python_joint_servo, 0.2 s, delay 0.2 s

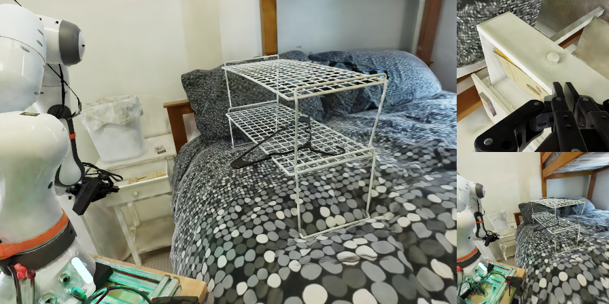R joints 23 45 24 -130 -120 116 96, 436 296 -64, 78 -17 -60, -45 52 -73, 9. Camera -229 -558 490, 82 39 -43, 37 -92 -12
arm.servo_j([0.401, 0.784, 0.418, -2.277, -2.086, 2.026, 1.683])
arm.gripper.move(0.009)

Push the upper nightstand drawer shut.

arm.servo_j([0.475, 0.996, 0.318, -2.197, -2.346, 1.853, 1.900])
arm.gripper.move(0.004)
